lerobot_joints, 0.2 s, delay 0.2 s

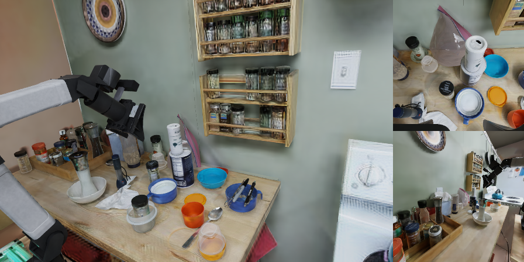R joints -1 75 80 -48 0 0, 336 -5 263, 73 -1 -68, -1 -100 0, 74. Camera -158 -602 548, 77 53 -36, 54 -84 -9
{"j1.pos": -1.1, "j2.pos": 74.6, "j3.pos": 79.9, "j4.pos": -48.2, "j5.pos": -0.4, "j6.pos": -0.1, "grip.pos": 100}

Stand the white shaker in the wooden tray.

{"j1.pos": -3.2, "j2.pos": 78.1, "j3.pos": 82.5, "j4.pos": -45.8, "j5.pos": -1.9, "j6.pos": -1.5, "grip.pos": 100}
